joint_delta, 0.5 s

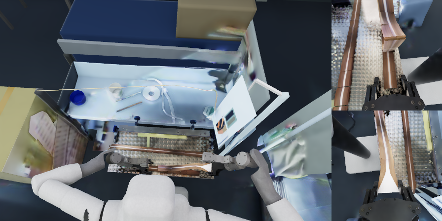R joints 44 107 -45 -128 44 23 69, 245 -252 192, 2 47 -88, 100 -7 -1, 47. L joints -61 71 99 -121 -40 9 -32, 252 67 20, -2 -76 -64, -100 3 0, 54. Camera 36 -34 1229, 46 3 -89, 7 -100 1

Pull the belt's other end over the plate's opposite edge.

R500500500500500500500489 L508495504505503494511466
